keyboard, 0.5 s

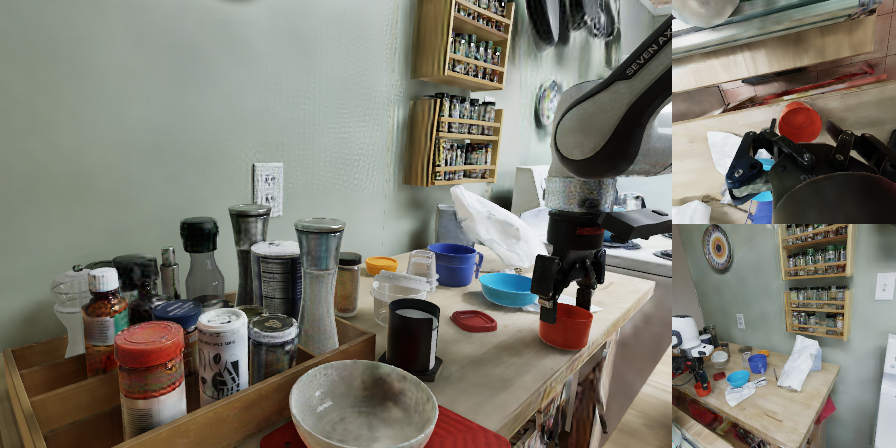R 364 249 591, 1 100 -3, -87 0 -49, 88. Camera 292, 1 19 98, 100 -3 0

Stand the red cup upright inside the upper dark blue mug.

> r1
